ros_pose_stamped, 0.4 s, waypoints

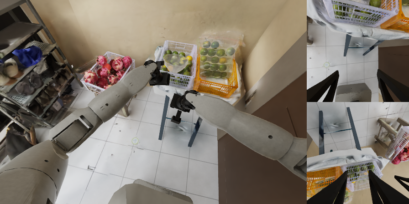R 565 67 235, 39 21 -90, -1 97 22, 40. L 690 184 239, 42 -24 -88, 4 -96 28, 71. Base. Head 17 57. Camera 137 77 888, 52 16 -84, 29 -96 0
right_pose: {position: {x: 0.5654, y: 0.0665, z: 0.2348}, orientation: {x: 0.018, y: 0.974, z: 0.112, w: 0.199}}
right_gripper: {position: 0.0405}
left_pose: {position: {x: 0.6896, y: 0.1841, z: 0.2389}, orientation: {x: 0.967, y: 0.049, z: 0.210, w: 0.132}}
left_gripper: {position: 0.0710}
base: {forward: 0.0000, left: 0.0000, turn_left: 0.000}
head: {pan: 0.304, tilt: 0.997}

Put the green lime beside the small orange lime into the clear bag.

right_pose: {position: {x: 0.5654, y: 0.0665, z: 0.2348}, orientation: {x: 0.019, y: 0.973, z: 0.112, w: 0.199}}
right_gripper: {position: 0.0407}
left_pose: {position: {x: 0.6896, y: 0.1838, z: 0.2391}, orientation: {x: 0.967, y: 0.048, z: 0.211, w: 0.133}}
left_gripper: {position: 0.0718}
base: {forward: 0.0193, left: 0.0040, turn_left: -0.005}
